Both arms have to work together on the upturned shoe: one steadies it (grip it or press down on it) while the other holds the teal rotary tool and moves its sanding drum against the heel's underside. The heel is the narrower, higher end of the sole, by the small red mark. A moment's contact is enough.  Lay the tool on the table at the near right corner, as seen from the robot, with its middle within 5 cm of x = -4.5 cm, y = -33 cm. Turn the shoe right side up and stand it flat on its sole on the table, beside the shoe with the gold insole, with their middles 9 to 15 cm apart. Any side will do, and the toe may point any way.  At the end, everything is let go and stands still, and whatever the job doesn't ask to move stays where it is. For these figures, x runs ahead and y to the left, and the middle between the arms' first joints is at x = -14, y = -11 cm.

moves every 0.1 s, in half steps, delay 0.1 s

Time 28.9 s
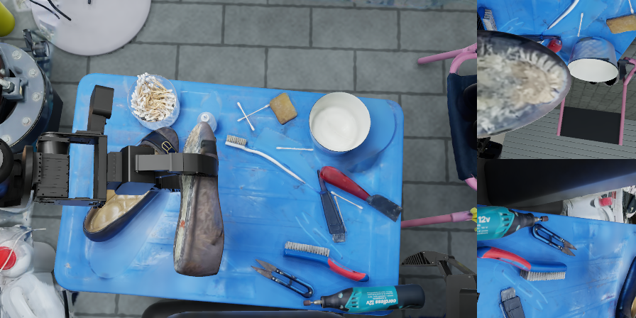C580 R559749236424565503507503600095e630633219 L490721282593537501536408512079e387662228

R452452533472518507500 L506472518499496466490
R466466521484510505500 L503484510498498478490
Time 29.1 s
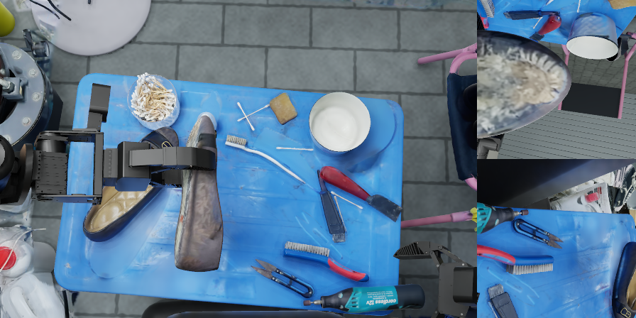C580 R555745239423564502514514598095e630631219 L490718284597524502523404512079e389664228

R466466521484510505500 L503482510498498478490
R461460525474516505500 L505470513498496468490
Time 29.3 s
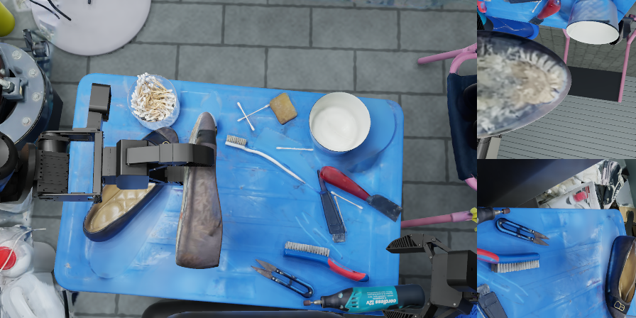C580 R551741241422562501518521596095e631629219 L491716285599516502515402513079e390666229

R467464523484510505500 L504480512497496477490
R467466523484510505500 L504484512498498478490
